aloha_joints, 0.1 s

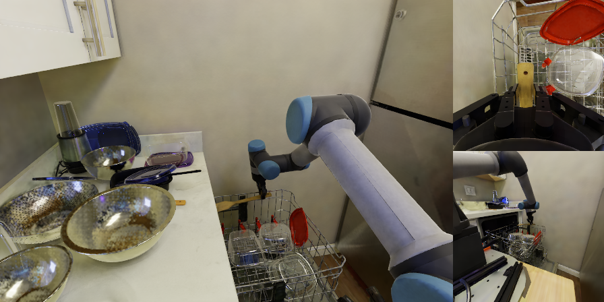R joints -181 -22 67 -141 -101 96, 800 67 -173, 10 -20 -98, -98 13 -13, 25. Camera -101 510 508, 88 -25 -41, -28 -96 -1
[-3.166, -0.382, 1.165, -2.465, -1.767, 1.678, 0.30]

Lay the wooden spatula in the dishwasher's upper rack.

[-3.165, -0.277, 1.116, -2.522, -1.767, 1.678, 0.00]
